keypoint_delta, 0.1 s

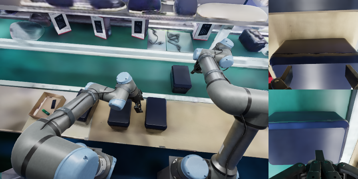R 477 833 749, -37 93 3, -10 -1 -99, 0. L 69 854 457, 37 93 -4, 10 0 99, 88. Camera 1022, 1 82 57, 100 -2 0

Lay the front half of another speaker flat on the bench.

R433477443500501500500501500 L500500500500500500500500500
